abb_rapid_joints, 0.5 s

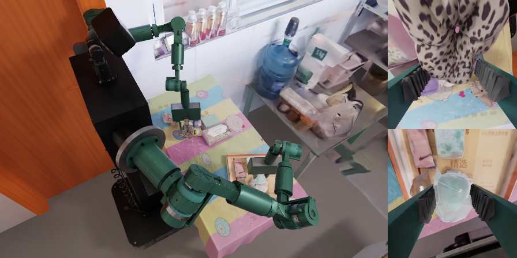R joints -46 49 37 -83 58 85 -17, 451 -334 111, 3 5 -100, 90 -44 1, 47. L joints -6 90 48 -104 -79 36 -9, 278 108 86, -2 -9 -100, -91 40 -2, 64. Camera -75 -649 1230, 27 52 -81, 89 -46 0
T_ROB_R: MoveAbsJ [-45.8,49.4,37.2,-83.1,58.2,85.2,-17.0], vmax, fine, tool0;
T_ROB_R: g_MoveTo 47.1;
T_ROB_L: MoveAbsJ [-6.0,89.8,48.4,-104.4,-79.0,36.4,-8.9], vmax, fine, tool0;
T_ROB_L: g_MoveTo 64.2;

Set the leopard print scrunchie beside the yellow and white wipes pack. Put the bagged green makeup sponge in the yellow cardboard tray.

T_ROB_R: g_MoveTo 4.6;
T_ROB_L: MoveAbsJ [-1.8,94.9,47.1,-105.6,-70.5,35.5,-19.5], vmax, fine, tool0;
T_ROB_L: g_MoveTo 25.5;
